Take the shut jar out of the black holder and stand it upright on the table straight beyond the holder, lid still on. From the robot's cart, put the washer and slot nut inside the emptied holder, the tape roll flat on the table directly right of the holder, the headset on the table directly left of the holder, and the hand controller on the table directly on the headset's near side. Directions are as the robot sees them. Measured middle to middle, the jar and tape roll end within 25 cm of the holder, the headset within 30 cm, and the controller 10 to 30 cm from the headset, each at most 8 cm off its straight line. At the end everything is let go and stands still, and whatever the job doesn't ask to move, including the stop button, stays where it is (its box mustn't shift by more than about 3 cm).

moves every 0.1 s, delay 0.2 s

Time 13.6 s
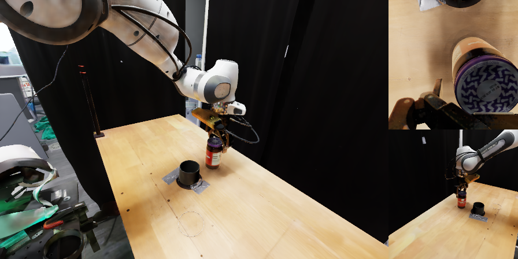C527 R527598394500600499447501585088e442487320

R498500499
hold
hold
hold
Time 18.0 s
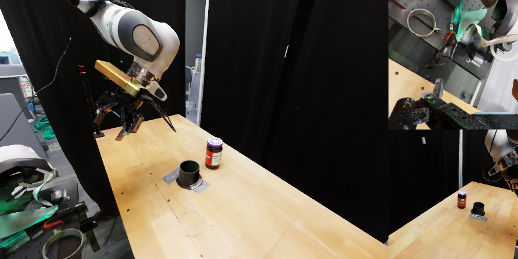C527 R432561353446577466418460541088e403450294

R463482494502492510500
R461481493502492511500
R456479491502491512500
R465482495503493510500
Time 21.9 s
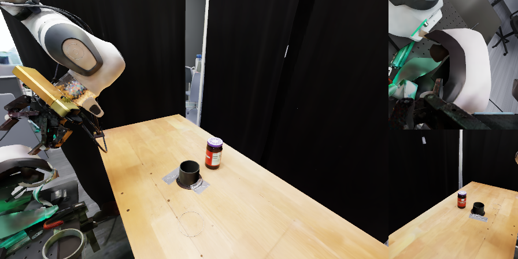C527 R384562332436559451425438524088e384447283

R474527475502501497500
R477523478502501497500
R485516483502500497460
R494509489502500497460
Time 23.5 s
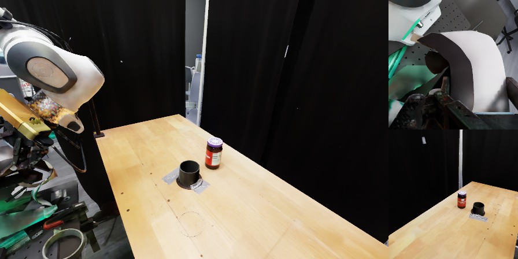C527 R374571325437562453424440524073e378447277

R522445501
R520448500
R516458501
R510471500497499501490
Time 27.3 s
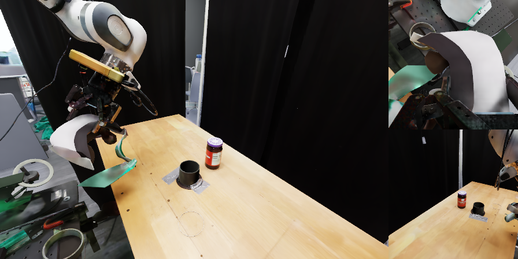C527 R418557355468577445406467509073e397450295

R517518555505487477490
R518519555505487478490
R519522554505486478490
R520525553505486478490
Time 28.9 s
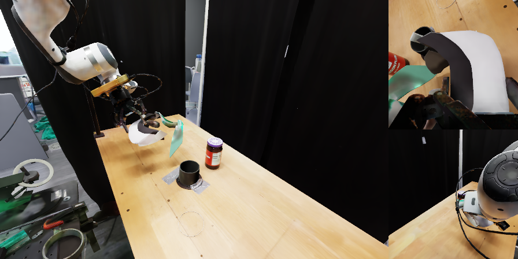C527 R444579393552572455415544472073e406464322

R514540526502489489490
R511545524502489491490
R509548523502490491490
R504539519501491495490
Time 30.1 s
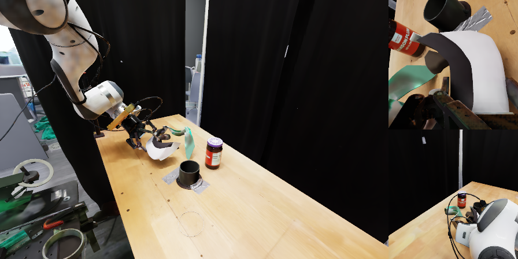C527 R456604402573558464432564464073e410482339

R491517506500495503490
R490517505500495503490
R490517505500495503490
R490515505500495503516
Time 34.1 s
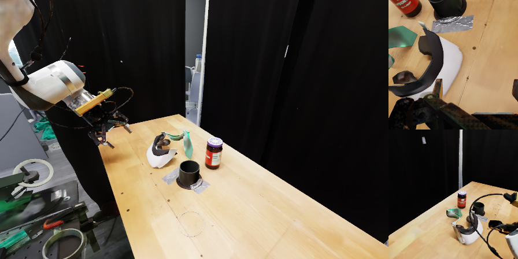C527 R429589387569572488451533419088e397456312

R467474466490477510500
R465476467491477509500
R475481475494483506500
R472483476495483506495
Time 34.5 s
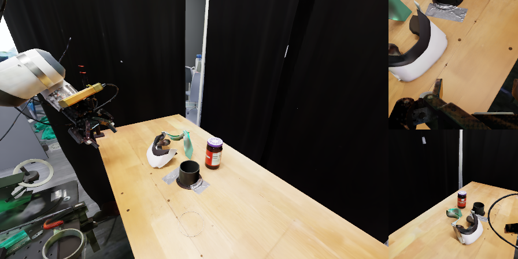C527 R419584379562579494468518407088e389450297

R468486475494482507495
R470489479495485506500
R467489478495485506495
R464491478495484507495
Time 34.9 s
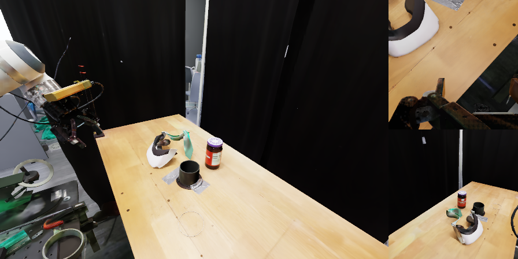C527 R409580371556583498486508401083e381447282

R462493478495484507500
R460495477496484507493
R459497477496485507493
R457499476496486507495
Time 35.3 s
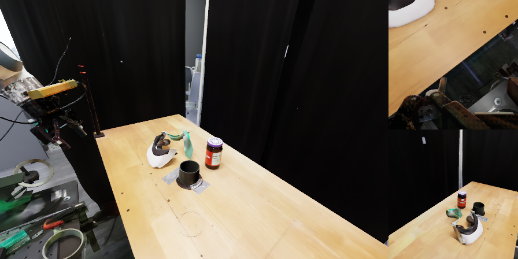C527 R400579365551586500499501400077e378448273

R466499482497489506500
R466499482496489506494
R465500481496488506494
R460501478495487507493
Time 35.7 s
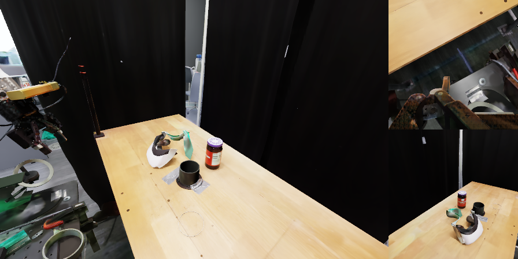C527 R388580358546589502512496401071e378448265

R466500482496490505500
R465500481496490505494
R464500480495489506494
R460500477494488506494
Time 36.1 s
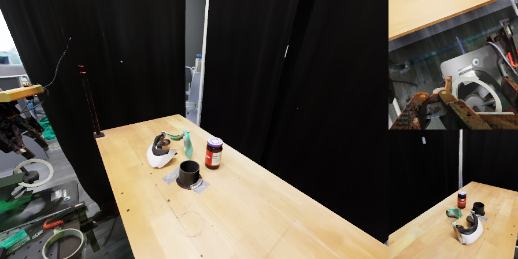C527 R377581353541591503523493403065e380449261

R466499480495490505500
R470498482495491504493
R475498483495492503493
R478498485495493503495
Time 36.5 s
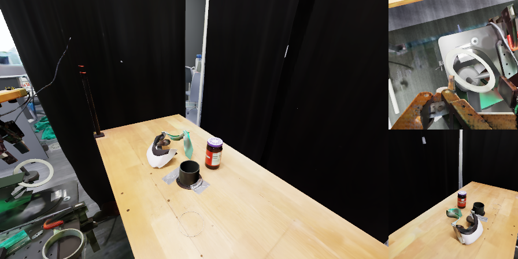C527 R365582347535594504535491407057e382449258

R481498486495494503500
R483498487496495502500
R486498489496496502500
R488498490497497501500
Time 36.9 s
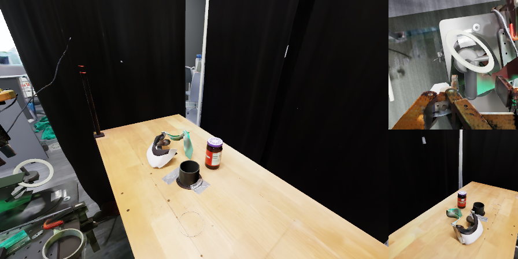C527 R359583344532595503542489410052e383449258

R489498491497497501500
R489498491496497501500
R489498491496497501500
R490498492497498501500
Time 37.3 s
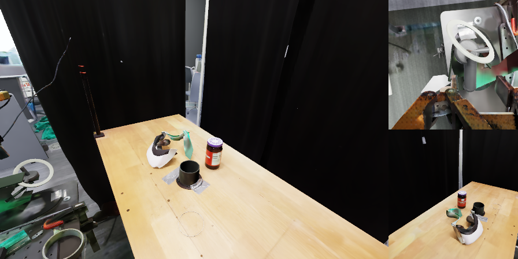C527 R357583343530595503545489411052e384449258

R493498493497499501500
R495498494
R496498495
R497498495
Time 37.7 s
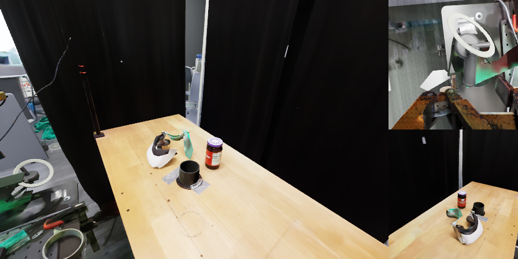C527 R355583342529596503546488412052e384449257

R497498495
R497497496
R498497498
R498497500
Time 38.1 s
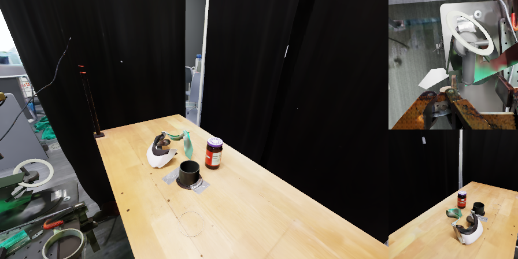C527 R355583341529596502547487412052e385449258

R498497502
R499498502
hold
hold
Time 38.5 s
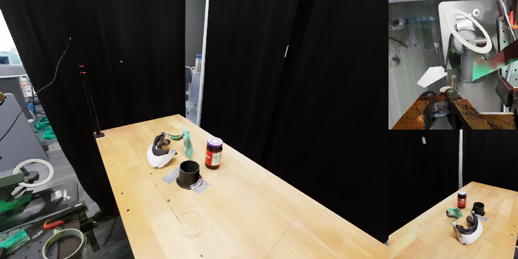C527 R354583341529596501547487413052e385449258

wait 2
R501515499499500499493
R502530497498500498493
R502533497498500498495
R503543499
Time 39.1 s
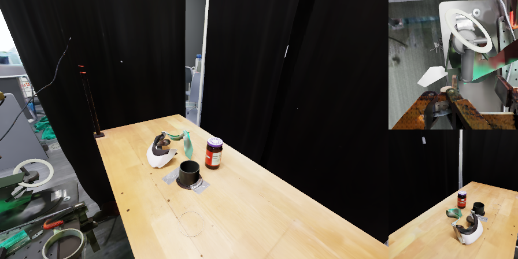C527 R354583340529596500547486413048e385449259

R504550500500499499500
R504544501
R506547499
R507549499
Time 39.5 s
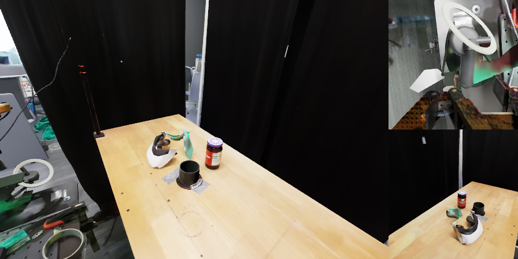C527 R356594339532595497547482413046e381448271

R505541499
R500531497500501502460
R494519496500501503460
R492510499502500503460
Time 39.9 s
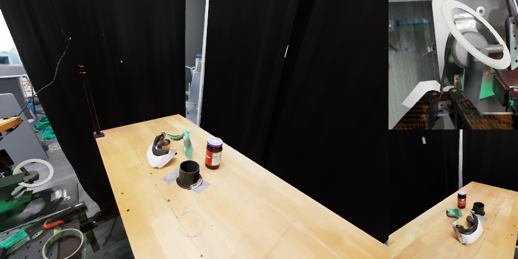C527 R360603339533594497547481414044e379448282

R491506502503499502468
R493505502503499502477
R494504502503499502477
R495504501502500502477
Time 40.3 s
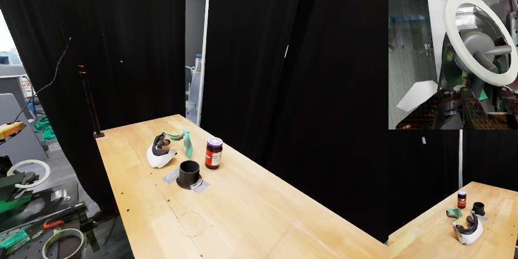C527 R360606339532595496546480413023e379448287

R497503500
R498503499
R498503499
R498503499
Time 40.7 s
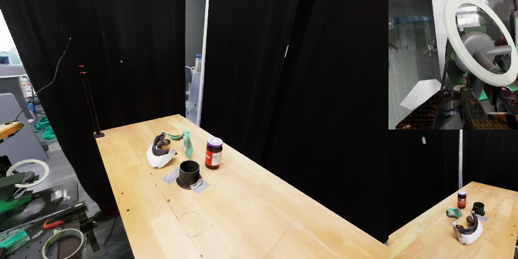C527 R359606339532595498546482413023e378448287

R498488499
R498473500
R495453505
R494433511
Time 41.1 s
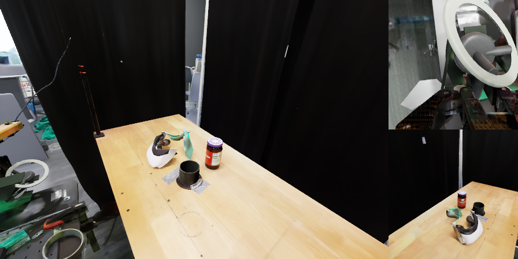C527 R358606339530595496545482413023e379448284

R495440512503497499490
R495453510503497499490
R500472500
R503486493
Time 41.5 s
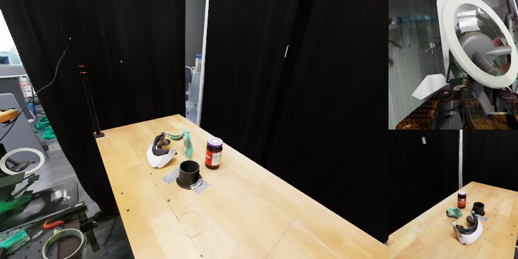C527 R356595342530595498546484413023e379447274

R503492491496500500490
R502493490496500500490
R501493493
R501493496
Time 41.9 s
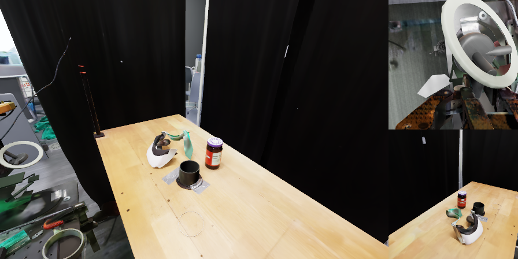C527 R356591343531595500547485413023e380448269

R500495498
R500497500
hold
hold
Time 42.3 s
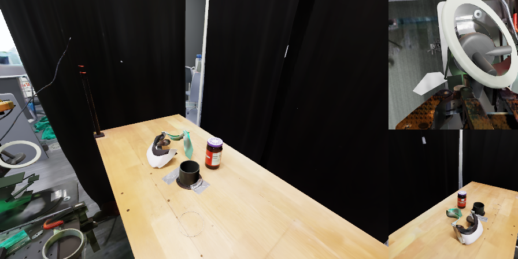C527 R356589342531595498547483413023e381448266

R501502500
R501502499
R501502499
R500502499
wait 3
R511501510497505500490
R521501520493510500490
R528501526491513500490
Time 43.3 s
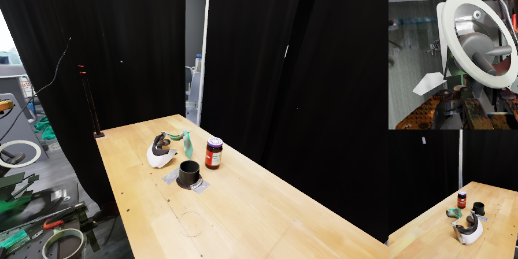C527 R357589341531595498547483413023e381448266

R532501534489515500490
R533502538488516499490
R531502537489515499490
R531503538488515499490
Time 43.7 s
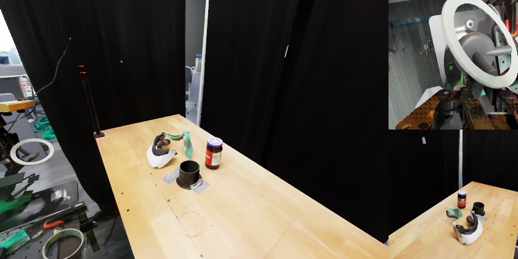C527 R366589348529595486533476409023e382447274

R532504538488515498490
R531503537488514498490
R533504538488514498490
R535505539488515498490
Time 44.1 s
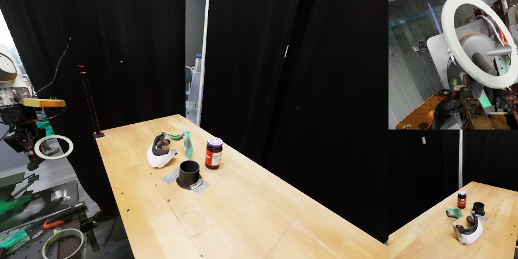C527 R375588356524593471518466408023e384448288

R534505537489514498490
R537507537488514497490
R538509537488515497490
R536510534489514497490
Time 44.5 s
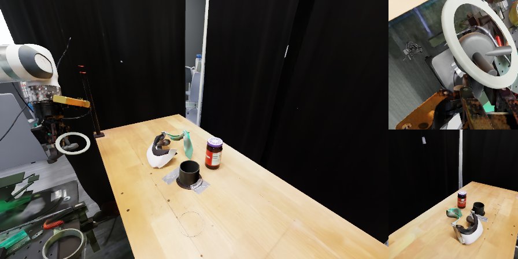C527 R385588365518589458504457410023e388451302

R538513534488515497490
R539515533488516497490
R537515531488516497490
R538518531488517497490
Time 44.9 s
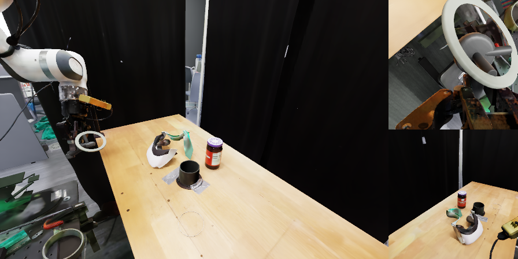C527 R394590371512585448493449414023e392456313

R539520530488517497490
R536521529488517497490
R535525528488517498490
R534529527488517498490
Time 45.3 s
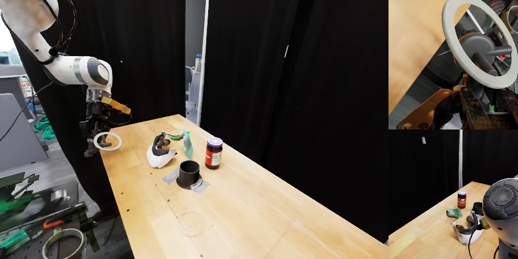C527 R406593378505579438480440422023e399465326

R534532526489517498490
R524527521491513498490
R516530516493510499490
R508530512495507498490
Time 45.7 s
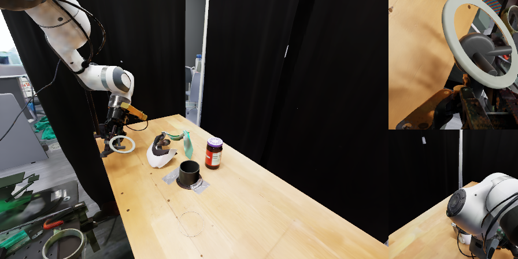C527 R417599384496572431469433432023e405476336

R505529510496505498490
R504527507496504498490
R504523505497504498490
R505520504497504498490
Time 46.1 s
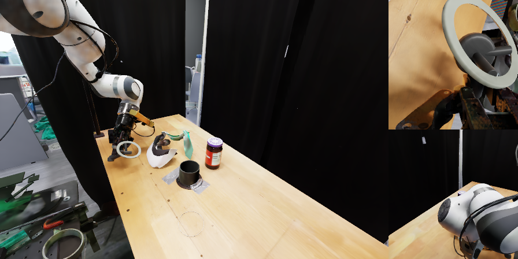C527 R420607387492570429466431436023e408485342

R505517503497504498490
R504515503497504498490
R504513503498504498490
R503513502498503498490
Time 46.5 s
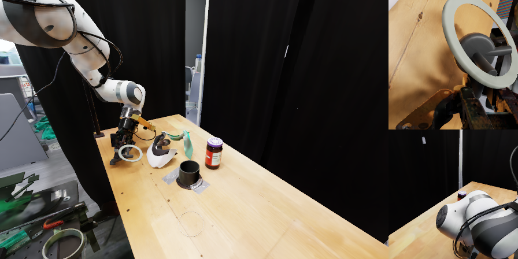C527 R420611387491569428466430437023e409489344

R502514502498503498490
R502514501498503498490
R502514501499503498523
R502514501499503498523
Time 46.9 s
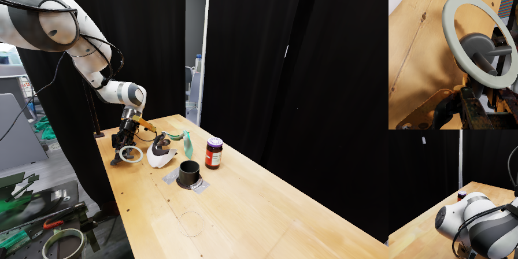C527 R421612388490568428465429438023e409491345

R502514501499503497523
R502513502499503497515
R502512502499502498505
R502510502
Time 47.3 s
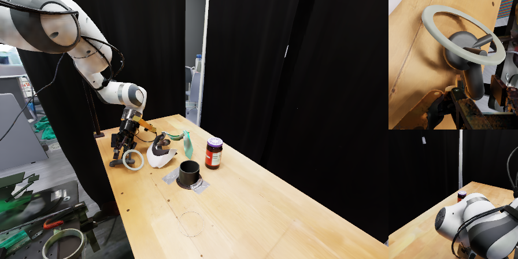C527 R421613388490568427465429439044e409492346

R502507501
R502504501
R502504501
R502504501
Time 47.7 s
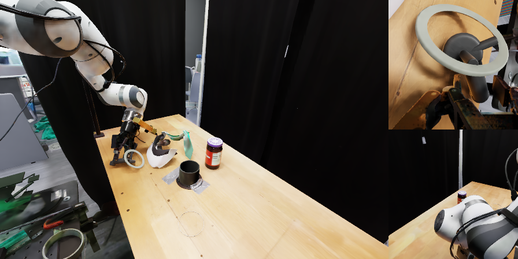C527 R421615388490567427463429440046e410494346

R502504501
R502504501
R502504500
R502504500
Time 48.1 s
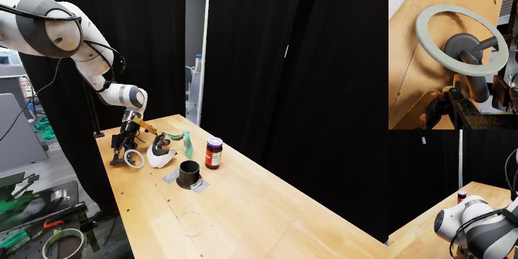C527 R421615388490567427463429440046e410494347

R502504500
R502504500
R502504500
R502504500
R502504500
R502504500
R502504500
R502504500
R502504500
R502504500
R502504500
R503490510
R504476520
R507457511504504498500
R509440498507508498500
R509434471510514497500
R508432448513517498500
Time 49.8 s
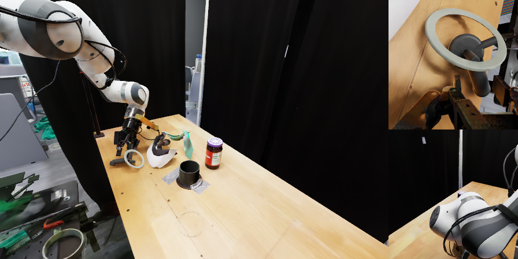C527 R424610393489570430460432439046e411491344

R502448449511513498500
R498462442511511498500
R493474441510510497500
R492481438511511497500
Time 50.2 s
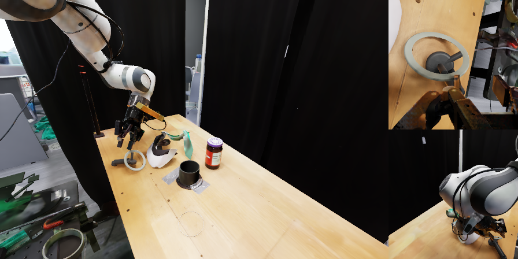C527 R429597386481576438451438439046e412477334

R492484449509508498500
R493488447509508498500
R494492446509508498500
R494496442510508498500
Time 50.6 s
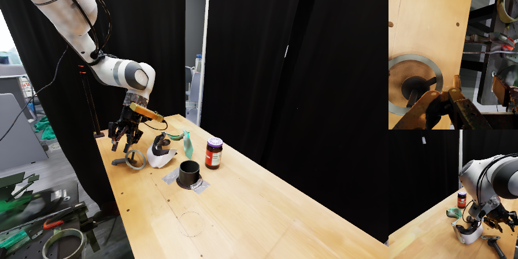C527 R430593373477581447442444440046e410464321

R493496451508506498500
R493497450508506498495
R493499450509505499495
R494501446510506499500
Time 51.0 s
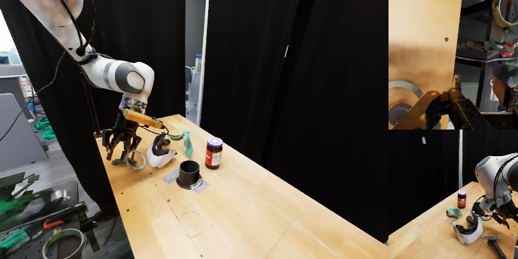C527 R431594362475584452437449442046e408458312

R494499454509504499500
R494499453509505499493
R494500452509505499493
R494502447510506498495
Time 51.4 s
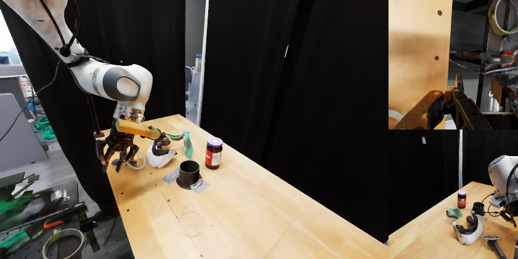C527 R432597350474587459432453444040e406454304

R493500456509504499500
R493500455509504499500
R493500454510504498500
R493502452510505498500
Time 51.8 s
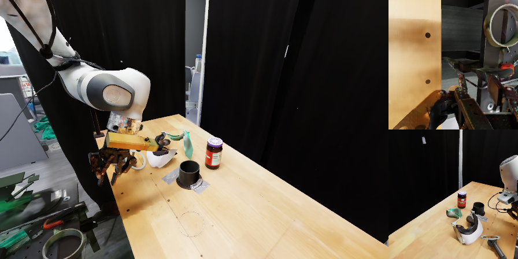C527 R433599338472590466427457447034e403451296

R492501458509504498500
R492500462509503499500
R492499468508502498500
R492499471508502498500
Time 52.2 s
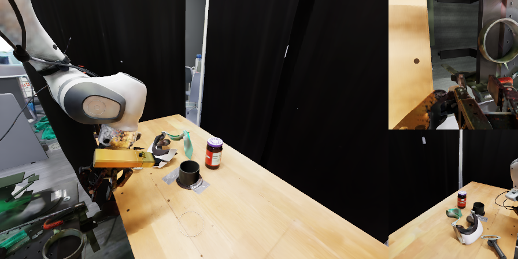C527 R434601327472592472423461449034e401449290

R492499474507501499500
R492498477506500499500
R492498481506500499500
R492498484506499498500
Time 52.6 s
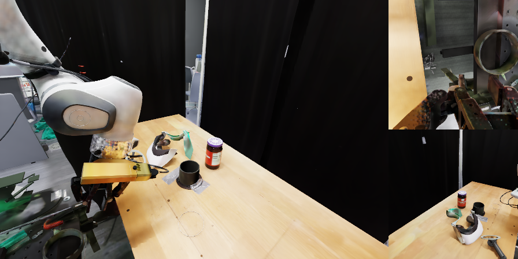C527 R434603320471593477421463452034e399448285

R492498484505499498500
R492498484505499499500
R493498484505499499500
R493497487505498499500
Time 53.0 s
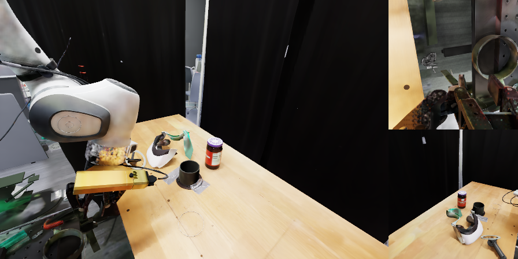C527 R434603317471593479419464453034e398448283

R493497490504498498500
R492496493504497498500
R492496494503497499500
R492496494503497499500
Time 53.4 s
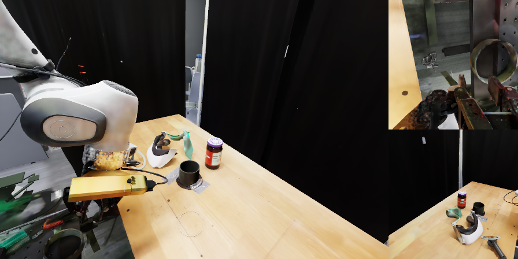C527 R434604315471594481419465453034e398448282

R492496494503497499500
R493496495503497499500
R496496496502498498500
R499496498
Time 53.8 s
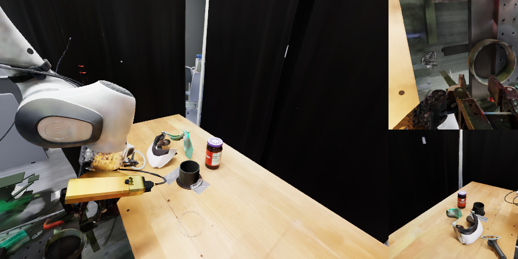C527 R433604314471594481419466452034e397448280

R501498499
R502499500
R502501500
R502502500
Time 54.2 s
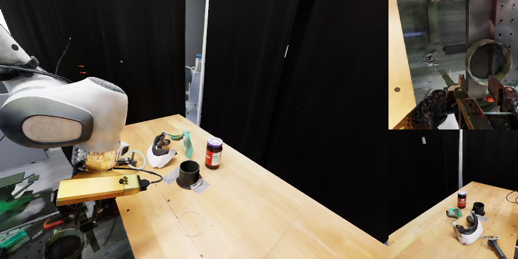C527 R432602313473595483420468450034e394447277

R502502500
R502502500
R501502500
R501502501
R501502501
R502502501
R502501501
R502500502
